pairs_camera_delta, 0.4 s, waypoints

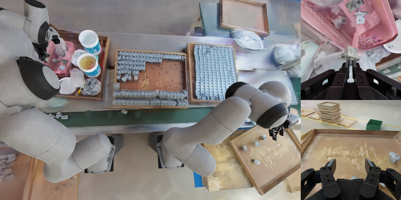R 866 246 909, 35 87 34, -88 43 -20, 58. L -656 -259 810, -51 47 72, 66 75 -3, 6. Camera 960, 10 -24 -96

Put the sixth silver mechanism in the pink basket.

R: position x=+0 y=+1 z=+0 rotation rx=+0.1 ry=+0.1 rz=-0.1 grip=-1 | L: position x=-4 y=+9 z=+34 rotation rx=+0.4 ry=-0.2 rz=-0.1 grip=-6
